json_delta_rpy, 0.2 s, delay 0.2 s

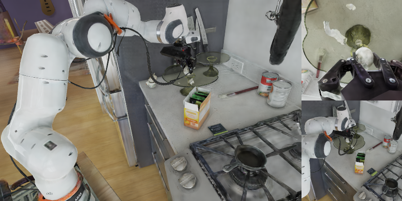R 760 102 140, 25 -1 -97, 3 100 0, 42. Camera 38 -491 576, 50 67 -55, 75 -65 -10

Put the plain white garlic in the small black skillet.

{"arm": {"position": {"x": -5.9, "y": 0.3, "z": 25.5}, "grip": 0.03}}
